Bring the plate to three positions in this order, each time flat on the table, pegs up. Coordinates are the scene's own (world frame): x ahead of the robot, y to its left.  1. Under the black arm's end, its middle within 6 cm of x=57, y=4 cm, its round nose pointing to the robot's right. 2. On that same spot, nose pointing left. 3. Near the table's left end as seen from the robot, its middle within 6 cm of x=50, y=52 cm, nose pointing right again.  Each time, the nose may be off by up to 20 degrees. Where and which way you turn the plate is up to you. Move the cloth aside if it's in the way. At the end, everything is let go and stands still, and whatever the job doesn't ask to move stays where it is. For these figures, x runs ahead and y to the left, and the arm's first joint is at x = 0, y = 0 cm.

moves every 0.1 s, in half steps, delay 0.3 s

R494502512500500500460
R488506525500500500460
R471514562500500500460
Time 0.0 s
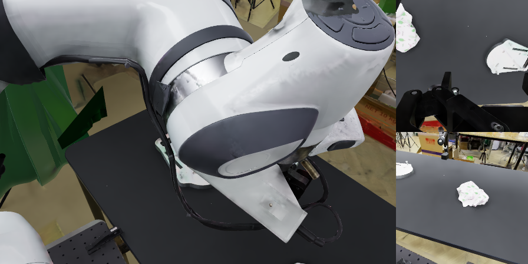C543 R520604330496594533423476559083e414536257

R454522598500502500464
R439532636499504498473
R430542657497506500483
R425550665494508499492
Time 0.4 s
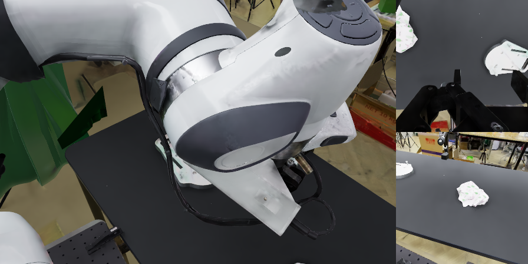C543 R518605334495595532422476558057e415536257

R427554667493508500500
R431558666493510500500
R437562667491510501500
R439566667488512501500
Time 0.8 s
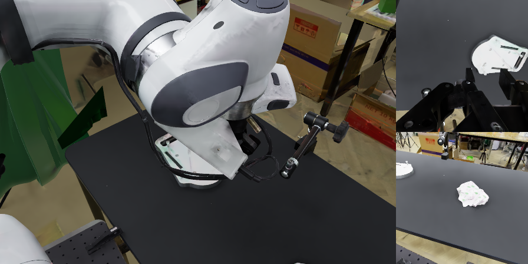C543 R507611356496595530423478560034e417534260

R443566672488512501500
R445568676487512502500
R447572679485514503500
R452580675484514502500
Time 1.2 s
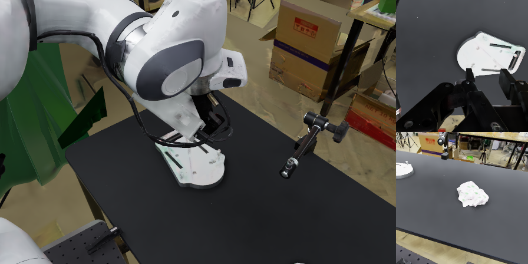C543 R495621379499597524425483564034e424529271

R456586678484514502500
R458594676482514503500
R458600676482514503500
R460610672484514502500
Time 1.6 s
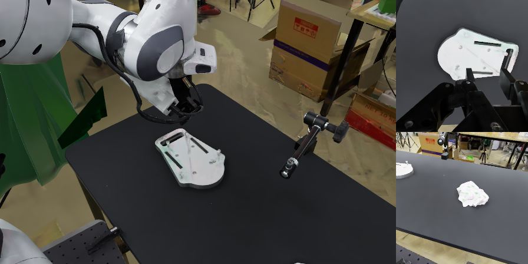C543 R484633405500599515429489570034e437528293

R461618670484514502500
R464630660484512502500
R468638652486512500500
R477642631488510501500
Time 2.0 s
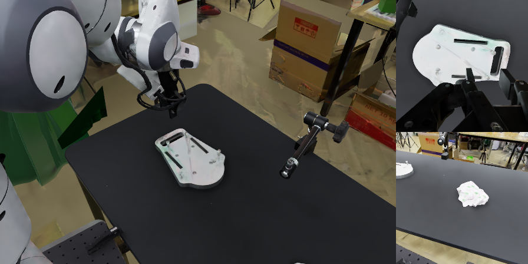C543 R477646424500600508433495574034e449532313

R486642612492508499500
R497626583493506497500
R504610561
R508576543
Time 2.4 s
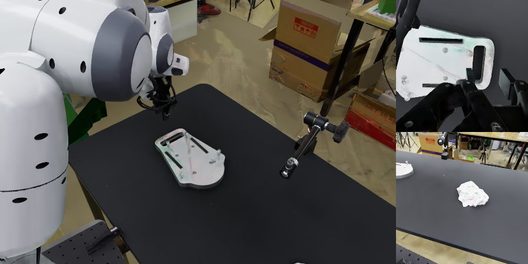C543 R469666443499600502436498577034e458546335

R512550531
R513520522504502495500
R513502518504502495500
R512494514504502495500
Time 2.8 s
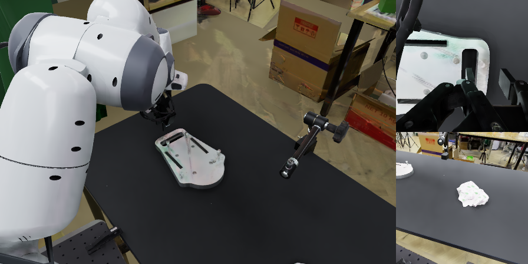C543 R468684450498600498437500577034e461559347

R511492512
R510494510
R509496509
R507496507
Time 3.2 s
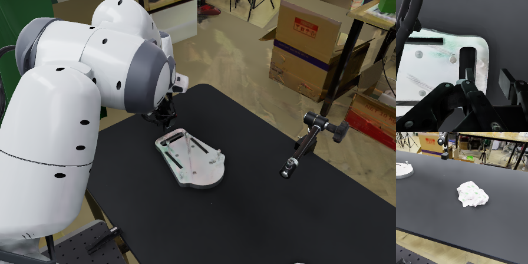C543 R468686451498600499437499578034e461561348

R503498505
hold
hold
hold
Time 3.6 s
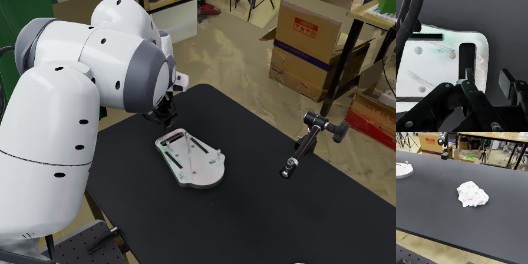C543 R469685452500600500437500578034e461561349

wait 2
R506512508
R513524518
R514538520
R510546518
R506548515
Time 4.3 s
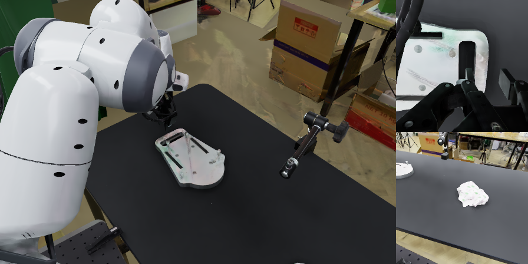C543 R470685453500600500438500578034e461562349

R502542513
R501532512
R501526512
R501522509
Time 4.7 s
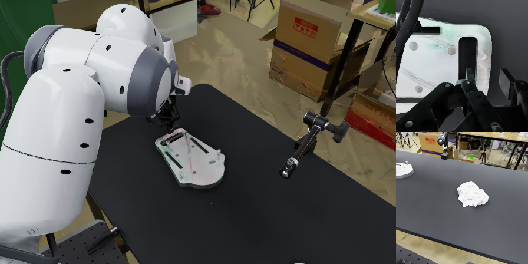C543 R471691454500600500438500578034e462565351

R500522507
R502522506
R501518504
R501512504
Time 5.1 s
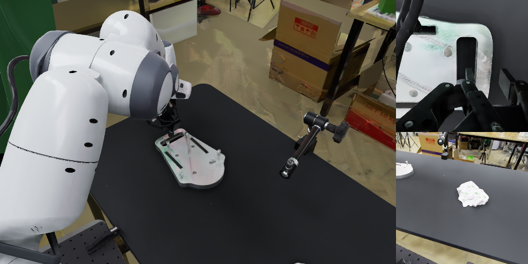C543 R471695455500600500438500578034e462568353

R501506504
R501504504
R501502504
R500504503
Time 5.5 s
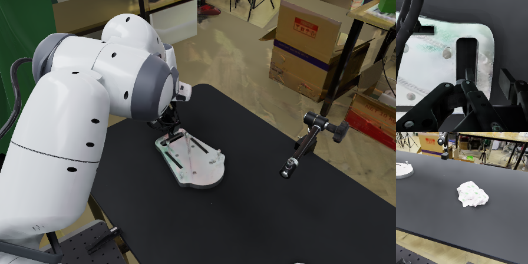C543 R471697455500600500438500578034e462570354

R498504501
hold
hold
hold
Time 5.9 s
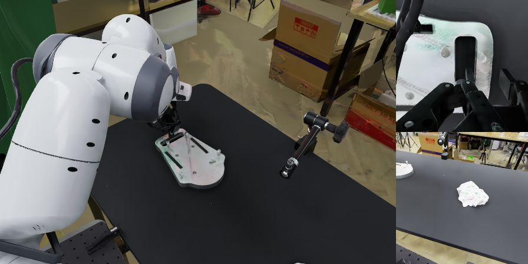C543 R472697456500600500438500578034e462570354

hold
hold
hold
hold
